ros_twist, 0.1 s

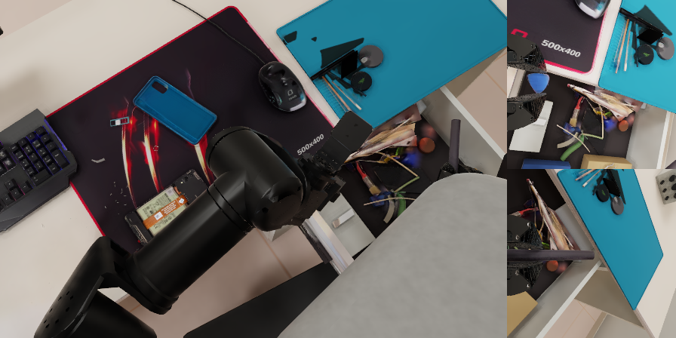R 210 -372 70, 61 -39 -69, -54 -84 0, 16. L 317 -167 40, 21 -44 -87, -92 -39 -2, 27. Camera 166 62 866, 25 -13 -96, -45 -89 0

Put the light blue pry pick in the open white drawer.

right_twist: {linear: {x: -0.099, y: -0.139, z: -0.117}, angular: {x: 0.07, y: 0.13, z: -0.14}}
right_gripper: {position: 0.000}
left_twist: {linear: {x: -0.149, y: -0.047, z: -0.117}, angular: {x: -0.01, y: 0.05, z: -0.34}}
left_gripper: {position: 0.023}
